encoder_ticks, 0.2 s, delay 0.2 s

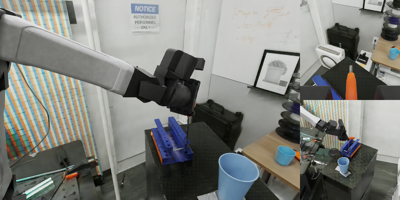R joints -6 105 77 0 -31 -15, 519 21 212, 81 42 -39, 46 -89 1, 15. Camera 205 -315 458, 42 80 -42, 88 -47 -2
1978,3240,2929,2048,1700,1876,15

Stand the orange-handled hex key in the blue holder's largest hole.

1970,3241,2888,2094,1681,1882,0
